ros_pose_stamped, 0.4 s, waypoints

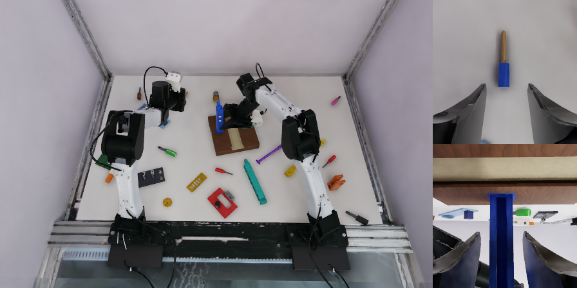R 423 17 81, -11 50 -86, -98 -22 0, 46. L 554 207 66, 84 -27 -47, -30 -95 2, 44. Camera -185 27 990, 49 1 -87, 1 -100 -1
right_pose: {position: {x: 0.4231, y: 0.0168, z: 0.0813}, orientation: {x: -0.753, y: 0.604, z: 0.204, w: 0.166}}
right_gripper: {position: 0.0458}
left_pose: {position: {x: 0.5545, y: 0.2068, z: 0.0665}, orientation: {x: 0.849, y: -0.127, z: 0.505, w: 0.085}}
left_gripper: {position: 0.0437}

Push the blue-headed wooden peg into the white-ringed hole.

left_pose: {position: {x: 0.5703, y: 0.2026, z: 0.0411}, orientation: {x: 0.852, y: -0.125, z: 0.501, w: 0.089}}
left_gripper: {position: 0.0428}
